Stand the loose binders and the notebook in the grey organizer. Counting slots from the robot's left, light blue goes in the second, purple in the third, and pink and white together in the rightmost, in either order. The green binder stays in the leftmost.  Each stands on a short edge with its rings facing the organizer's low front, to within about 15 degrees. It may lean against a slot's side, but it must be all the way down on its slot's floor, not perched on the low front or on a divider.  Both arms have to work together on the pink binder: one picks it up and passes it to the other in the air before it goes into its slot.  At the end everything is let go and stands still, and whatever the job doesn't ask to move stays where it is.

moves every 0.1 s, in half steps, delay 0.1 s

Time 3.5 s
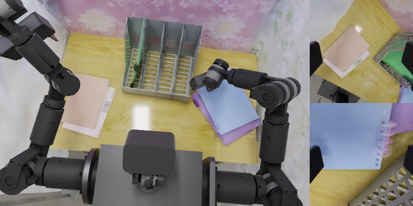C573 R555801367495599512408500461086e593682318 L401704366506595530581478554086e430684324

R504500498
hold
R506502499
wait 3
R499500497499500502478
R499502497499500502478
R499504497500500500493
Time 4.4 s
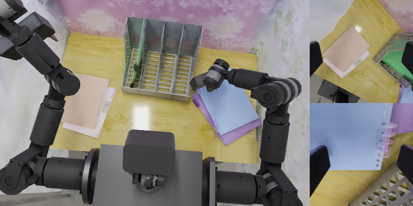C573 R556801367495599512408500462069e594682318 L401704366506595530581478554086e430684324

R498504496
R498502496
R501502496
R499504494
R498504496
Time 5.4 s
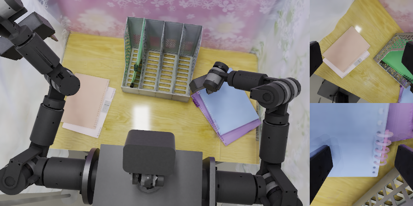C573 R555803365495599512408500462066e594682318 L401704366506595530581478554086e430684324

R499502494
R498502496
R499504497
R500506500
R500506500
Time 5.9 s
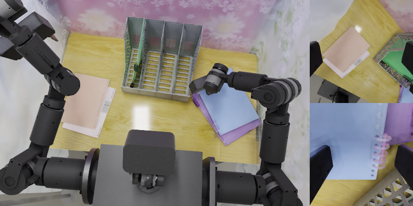C573 R555804364495599512408500462066e594683318 L401704366506595530581478554086e430684324

R501506498
R500504500
R498504499
R498504499
R500504500
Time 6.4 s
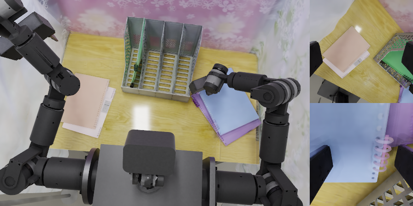C573 R555805364495599512408500462066e594683318 L401704366506595530581478554086e430684324

R500506500
R500506500
R501504498
R501504498
R498506499
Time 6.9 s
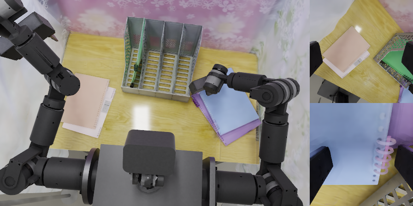C573 R555806364495599512408500462066e594684318 L401704366506595530581478554086e430684324

R498504499
R500500500
hold
R499500497
R499496497
R500498500
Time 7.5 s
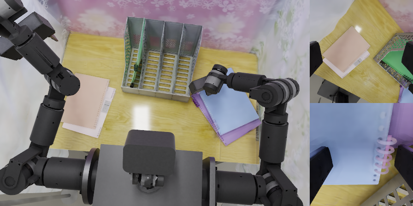C573 R555806364495599512407500462066e594684318 L401704366506595530581478554086e430684324

R500500500500500500460
R500500500500500500460
R500500500500500500460
R501500498500500500470
R500500500500500500494
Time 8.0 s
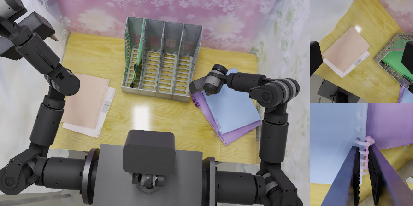C573 R555806364495599512407500462007e594684318 L401704366506595530581478554086e430684324

R500500500500500500495
R500500500500500500495
R500500500500500500495
R500462500
R500426500
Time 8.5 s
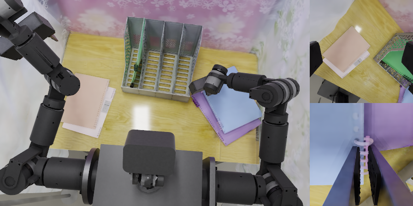C573 R555803363495599511407500462007e594682317 L401704366506595530581478554086e430684324

R499414502
R501412503
R499450502
R499488502
hold
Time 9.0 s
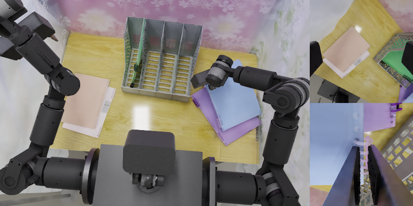C573 R555787364495599512407500462007e597673313 L401704366506595530581478554086e430684324

hold
hold
R497482501503502499495e500486493
R489438505512508501495e499452473
R482390505523514502495e496414446
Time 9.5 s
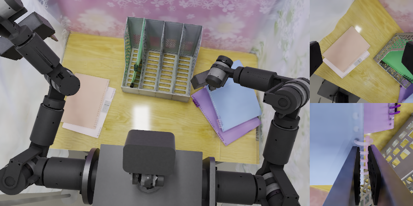C573 R554784363496599514407501463007e597670311 L401704366506595530581478554086e430684324

R482364497530516502495e495396423
R488364492530516502495e494400413
R495388487527514499495e494420418
R498432489519508501495e494452445
R501474496507502500495e499482477
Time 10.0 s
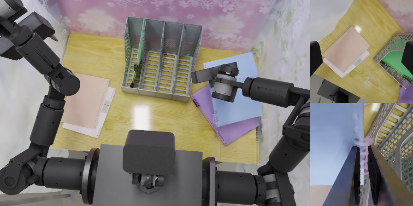C573 R551752361498592539402507479007e595648294 L401704366506595530581478554086e430684324

R499492502
hold
hold
hold
R494494505503496502495e501498498
R475476522512486504495e501494491
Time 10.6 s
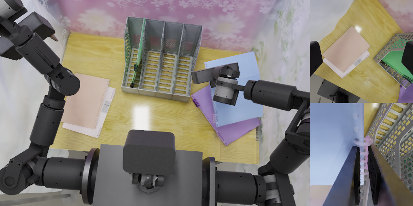C573 R551751361498592540402507479007e595645291 L401704366506595530581478554086e430684324

R448448537523474506495e499488484
R422420546533462508495e498482474
R400396542540452509495e497478466
R382378526543444508495e496474461
R368368501547436506495e498474454
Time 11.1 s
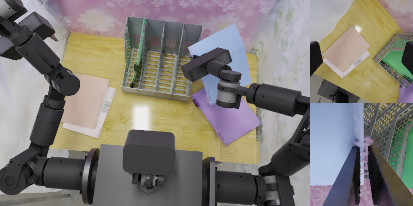C573 R531732370475577559414511450007e595641285 L401704366506595530581478554086e430684324

R361364469549430503495e497474452
R365372438548426497495e497476449
R375388411545426495495e497478449
R389412389542430492495e497480449
R411436380538436490495e498484454
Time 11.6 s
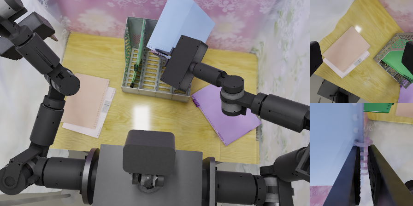C573 R496699355434551555462541417006e594635272 L401704366506595530581478554086e430684324

R433458383532444488495e498488457
R453474396525454488495e498490464
R471488419520464489495e500494476
R486496454512480494495e500496486
R496498485504492498495e499500494
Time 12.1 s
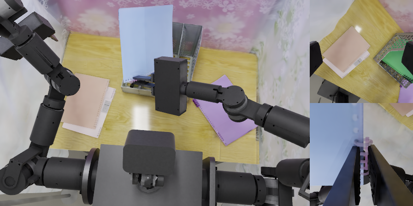C573 R481691329418547534504563422006e593632262 L401704366506595530581478554086e430684324

hold
hold
hold
hold
R499502502e496500502
R497510508493498503495e496504519
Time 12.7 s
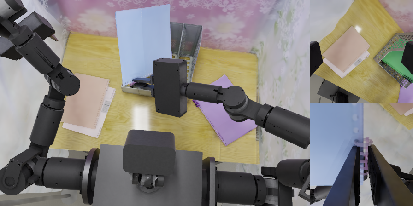C573 R481690328417546532506564423006e593633263 L401704366506595530581478554086e430684324

R494520515483496507495e500512546
R491530523476494513495e501522569
R490536532473492518495e502532584
R491544540468492522495e502544596
R494552547467494523495e503556602
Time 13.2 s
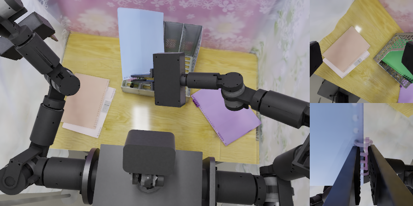C573 R479696334411541519504549413006e594638278 L401704366506595530581478554086e430684324

R498560552467496526495e503568604
R503568556468498529495e503582602
R508576559469502530495e502592596
R513584558472504529495e500600585
R517590553475508526495e499604575
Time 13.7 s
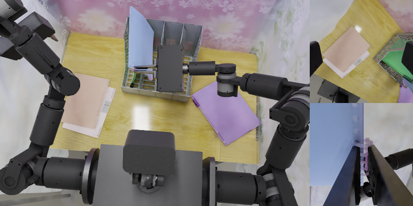C573 R480716351402518508495519402006e595661305 L401704366506595530581478554086e430684324

R521592546478510524495e499602560
R523590538482510522495e497598549
R521584529486510517495e498588535
R518572520488510514495e497574525
R515554513493508510495e497554515
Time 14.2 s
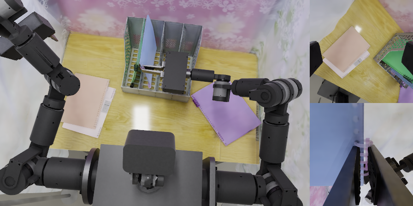C573 R486737360401503515485503401006e594683318 L401704366506595530581478554086e430684324

R507530507497506505495e497532508
R502510504e499512502
hold
hold
hold
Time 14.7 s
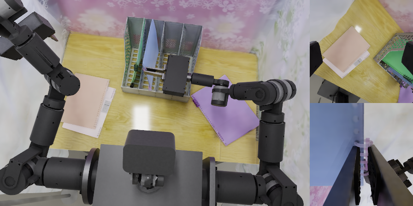C573 R487743361402500518482500402006e594690320 L401704366506595530581478554086e430684324

hold
R500500500500500500523
R500500500500500500523
R500500500500500500508
hold
hold
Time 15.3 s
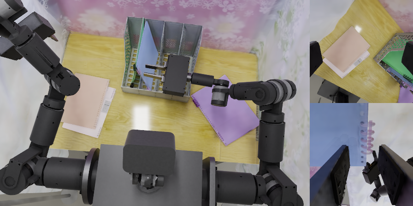C573 R487743361402500518482500402028e594690320 L401704366506595530581478554086e430684324

hold
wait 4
R500504500e500500500
R501512503497500493500e501494498
R502524504493502485500e501482496
R507536505490504479500e502476494
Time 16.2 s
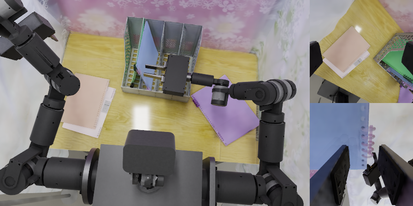C573 R487745362402503519481500402028e594689319 L401704366506595530581478554086e430684324

R513544506488506472500e504468491
R520550506486506468500e502464490
R531556507486508464500e502460487
R544560506487512459500e503456482
R557560506485514458500e502454480
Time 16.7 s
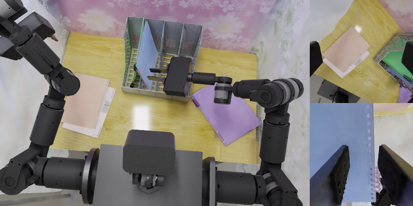C573 R493759363409535522474494404028e594680316 L401704366506595530581478554086e430684324

R571558506486516456500e500452478
R585554503488520455500e503452475
R597548501488522455500e504452473
R604538501489522456500e502456472
R610528499492522458500e501458471
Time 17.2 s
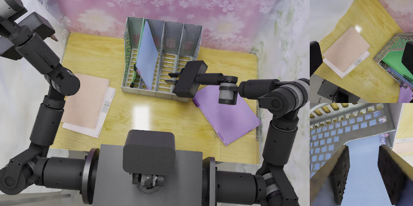C573 R515774364437572530454497411028e595667310 L401704366506595530581478554086e430684324

R610516496494522459500e499458470
R607508496497520462500e504466473
R598500495496520468500e498468474
R588496496498518472500e499472477
R573494493499516477500e501478481
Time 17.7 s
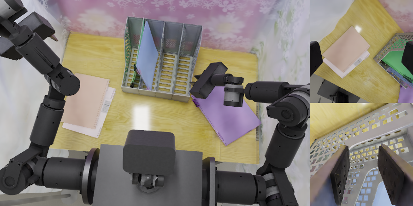C573 R544777363473590535438511422028e596658303 L401704366506595530581478554086e430684324

R552492495500510483500e500484486
R528494498501506491500e500492493
R510498500e499496497
hold
hold
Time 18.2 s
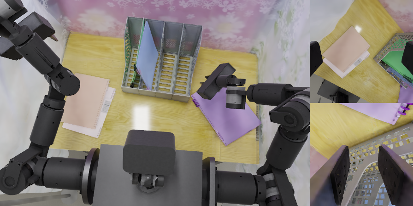C573 R553776362485592537435518427028e595655301 L401704366506595530581478554086e430684324

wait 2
R496516495496504499500e501512513
R486554481483518500500e495542538
R474594460470534501500e489574561
R467610438464540499500e486594566
R467600428463534497500e486592556
